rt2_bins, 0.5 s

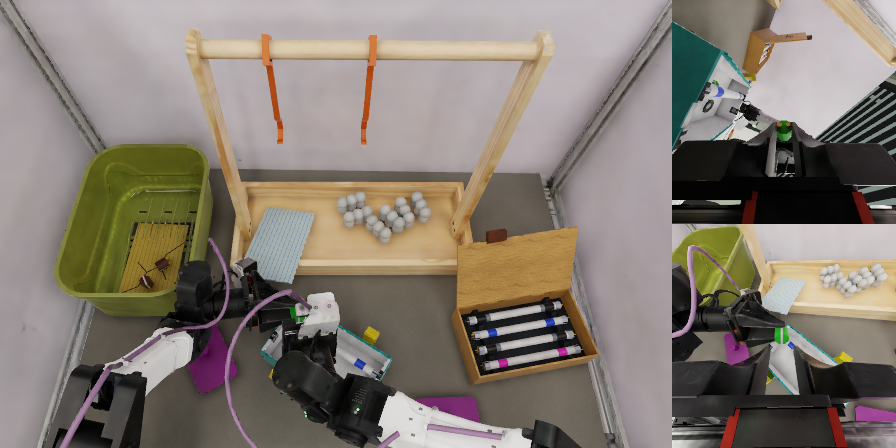R 276 55 219, 90 24 -37, 19 -97 -15, 38. L 322 75 189, 20 -97 -16, 52 -3 85, 23. Camera 4 -2 1050, 50 0 -86, 1 -100 1

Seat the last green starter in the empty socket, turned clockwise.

0 139 130 123 128 127 127 141 128 128 128 128 127 128 255
